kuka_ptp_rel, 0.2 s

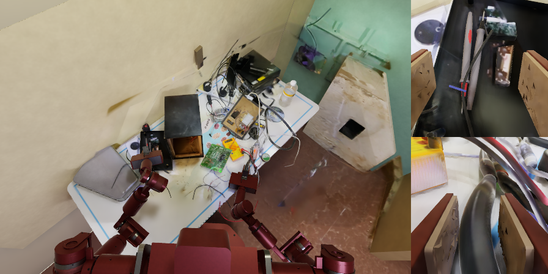R joints 116 -88 -135 -85 -44 67 63, 498 -214 24, 92 -25 -31, -24 -97 9, 20. L joints 54 98 -53 -98 23 103 -44, 520 310 145, 69 22 -69, 28 -96 -3, 46. Camera 43 -8 1198, 48 2 -88, 4 -100 0

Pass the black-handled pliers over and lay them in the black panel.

R: PTP_REL {A1 -3.06, A2 -0.07, A3 -0.76, A4 -5.19, A5 -1.57, A6 2.69, A7 -1.49}
R: GRIP(0.0)
L: PTP_REL {A1 0.02, A2 1.82, A3 -0.74, A4 -4.04, A5 -4.48, A6 2.76, A7 -6.52}
L: GRIP(46.4)
